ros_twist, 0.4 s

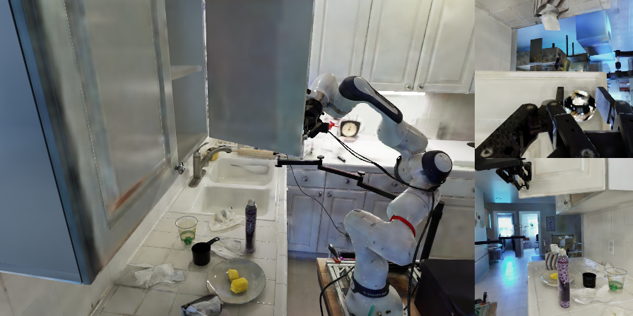R 298 -88 514, 47 73 -50, -84 54 0, 34. Camera 473 861 820, 2 -93 -37, -100 -2 0

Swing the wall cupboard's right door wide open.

twist: {linear: {x: -0.035, y: -0.085, z: 0.000}, angular: {x: 0.01, y: 0.00, z: 0.27}}
gripper: {position: 0.000}
